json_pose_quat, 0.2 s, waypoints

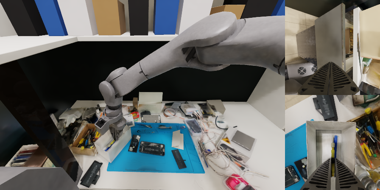R 175 180 289, 8 10 -99, 53 84 13, 10. L -129 440 195, 71 -3 -71, 71 -3 71, 0. Base. Camera -231 26 831, 84 1 -54, 1 -100 -1
{"right": {"position": [0.175, 0.180, 0.289], "rotation": [0.022, 0.277, 0.959, 0.061], "gripper": 0.010}, "left": {"position": [-0.129, 0.440, 0.195], "rotation": [0.277, 0.667, 0.639, 0.264], "gripper": 0.000}, "base": [0.000, 0.000, 0.000]}

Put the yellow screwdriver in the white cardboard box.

{"right": {"position": [0.172, 0.181, 0.277], "rotation": [0.017, 0.279, 0.958, 0.061], "gripper": 0.004}}
